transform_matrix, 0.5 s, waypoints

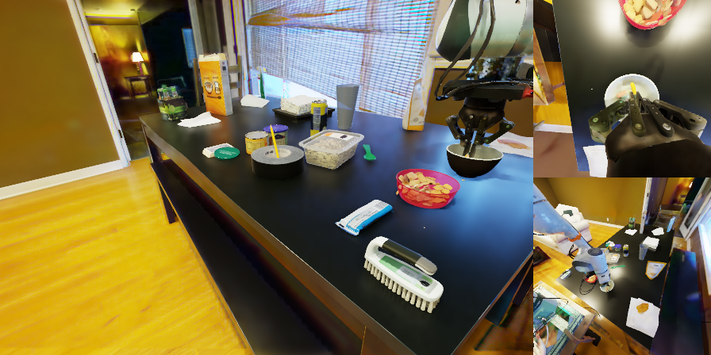R 332 -254 62, -1 2 -100, 100 3 -1, 9. Camera 154 506 322, 73 -53 -44, -61 -79 -6
matrix: -0.029 1.000 -0.011 0.332 0.999 0.029 0.018 -0.254 0.018 -0.011 -1.000 0.062; gripper: 0.009

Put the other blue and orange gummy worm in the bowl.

matrix: -0.039 0.999 0.006 0.334 0.999 0.039 -0.002 -0.265 -0.002 0.006 -1.000 0.045; gripper: 0.000
